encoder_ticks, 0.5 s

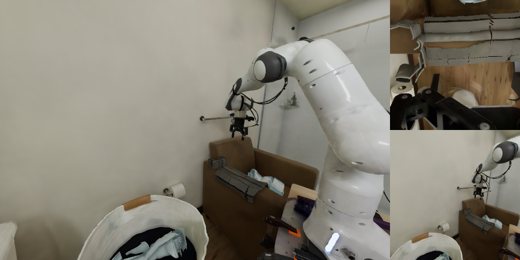R joints -2 30 -41 -103 26 123 -129, 502 -395 162, 0 2 -100, -97 24 0, 88. Camera 111 537 446, 65 -73 -22, -74 -67 1
2020,2392,1581,872,2343,3449,577,88

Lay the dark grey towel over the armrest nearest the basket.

2025,2394,1578,874,2336,3452,581,88
